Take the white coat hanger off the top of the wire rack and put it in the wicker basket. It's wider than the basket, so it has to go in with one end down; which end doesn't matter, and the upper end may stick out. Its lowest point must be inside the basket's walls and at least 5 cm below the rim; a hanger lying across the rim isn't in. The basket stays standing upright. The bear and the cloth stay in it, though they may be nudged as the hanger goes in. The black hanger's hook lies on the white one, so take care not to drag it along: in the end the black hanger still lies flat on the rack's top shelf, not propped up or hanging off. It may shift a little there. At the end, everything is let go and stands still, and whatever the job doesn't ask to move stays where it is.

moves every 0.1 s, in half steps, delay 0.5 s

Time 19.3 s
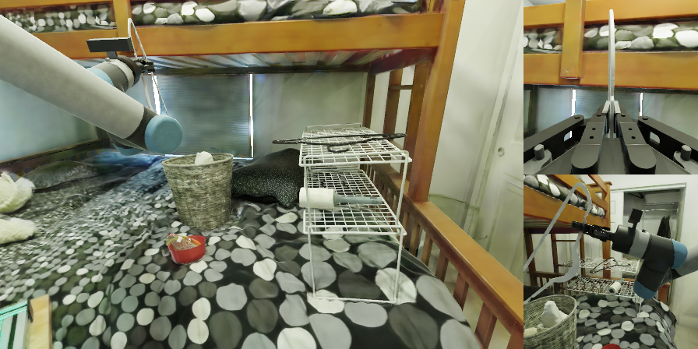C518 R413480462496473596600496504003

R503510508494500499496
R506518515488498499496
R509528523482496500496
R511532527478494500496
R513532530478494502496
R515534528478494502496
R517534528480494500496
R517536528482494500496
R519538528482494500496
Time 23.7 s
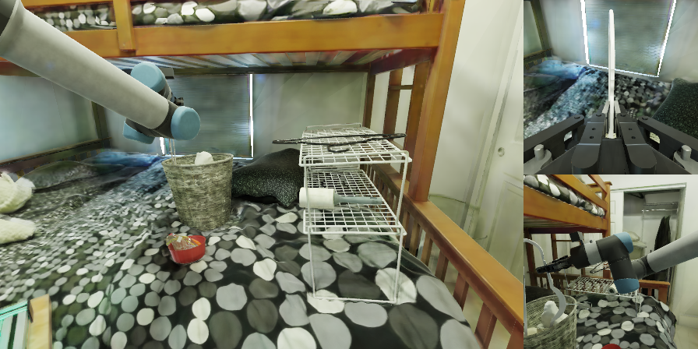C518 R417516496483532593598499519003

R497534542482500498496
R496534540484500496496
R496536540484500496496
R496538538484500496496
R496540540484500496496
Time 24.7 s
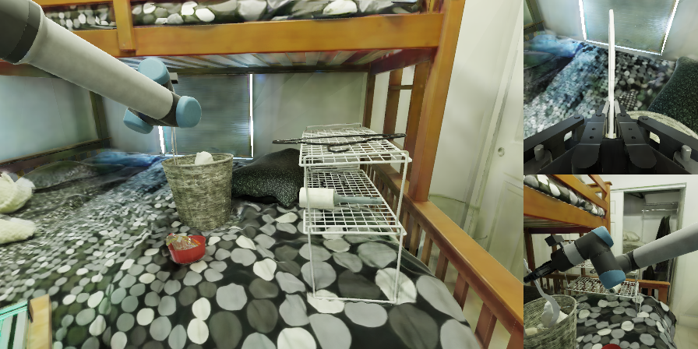C518 R416524508484548586598499519003

R498542534484498498496
R500542534484498498496
R502542532484498498496
R502540532486498498496
R503538530486498498496
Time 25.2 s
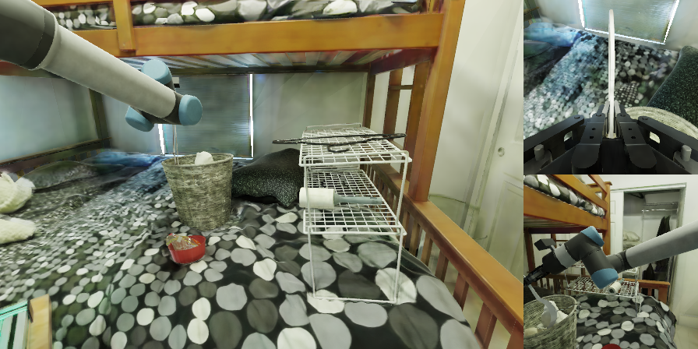C518 R416529513485555582598499518003

R503536528486498498496
R503534525488498501496
R504530521490498501496
R504528519490498501496
R504526517492498501496
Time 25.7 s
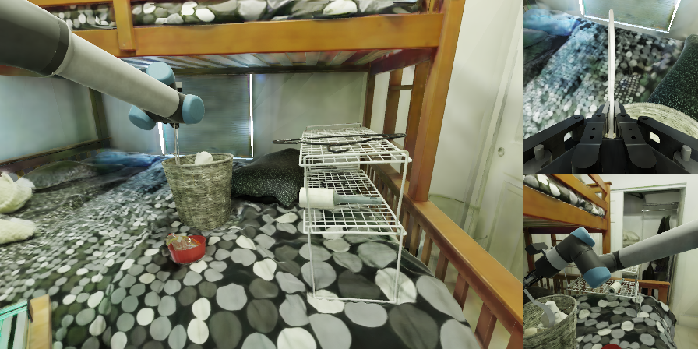C518 R416535518485561577598500519003

R504524517492498501496
R504524515492498501496
R504522515492498501496
R503522512494498499496
R503520512494498499496
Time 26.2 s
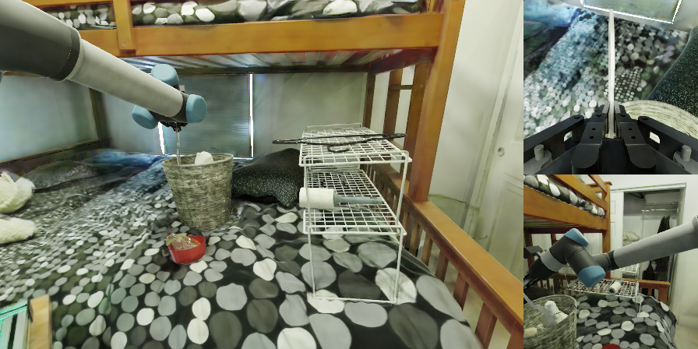C518 R416538521484566574598501520003

R503518510
R503518510
R503516510496498502496
R501516508
R501516508
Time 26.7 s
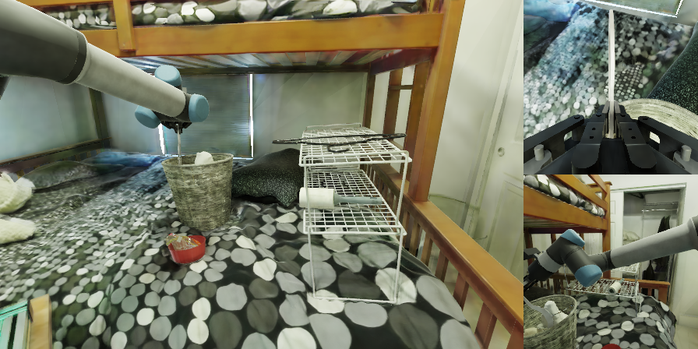C518 R417541523484568571598502521003

R501514508496500502496
R501514508
R503514508496500502496
R503514506
R503516506496498500496
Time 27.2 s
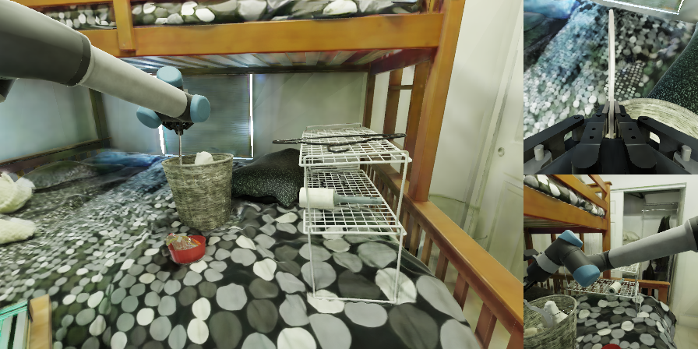C518 R417542524483569570598502521003

R501516506
R501516506496498500496
R501514508
R501512506
R501512506
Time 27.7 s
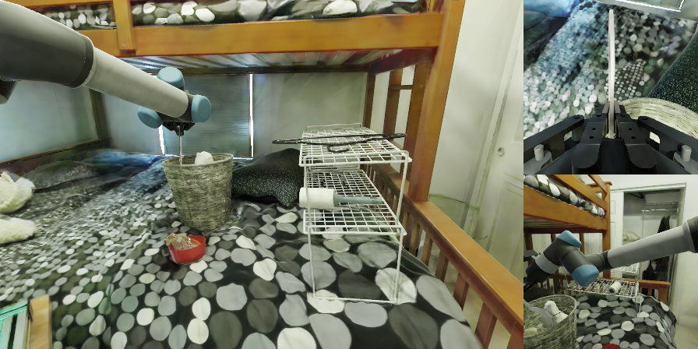C518 R417543524483570569598503521003

R502510504
R502510504
R500508502
R500508502
R500508502
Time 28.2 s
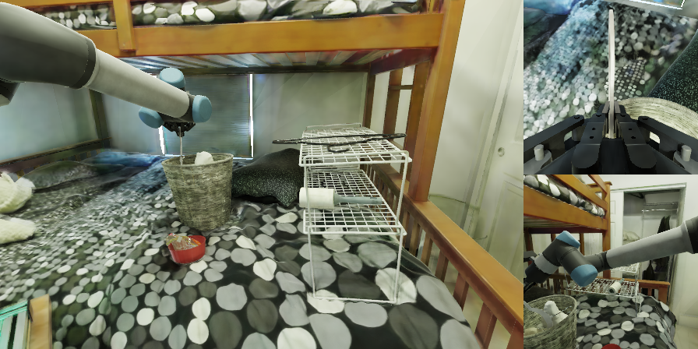C518 R417544525482571568597503522003

R500506502
hold
hold
hold
hold
hold
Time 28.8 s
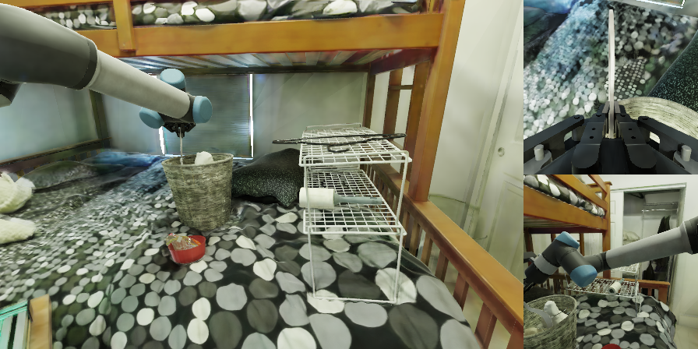C518 R417545525482571568597503522003

R500498500500500500526
R500498500500500500526
R500498500500500500526
R500498500500500500526
R500498500500500500514
hold
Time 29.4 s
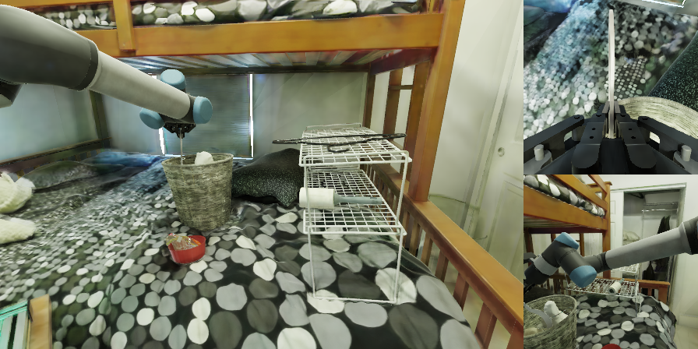C518 R417546526482571568597503522003

hold
hold
hold
hold
hold
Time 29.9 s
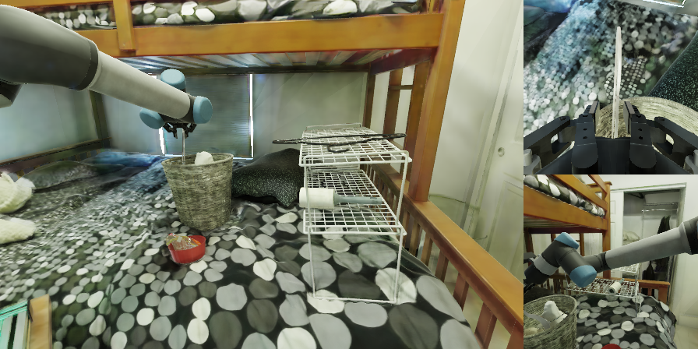C518 R417545526482572568597503522029

hold
R503490492500500500530
R504482484500500500530
R507472477500500500530
R509466471500500500530
R509468473500500500516
R509466473500500500527
R509464473500500500525
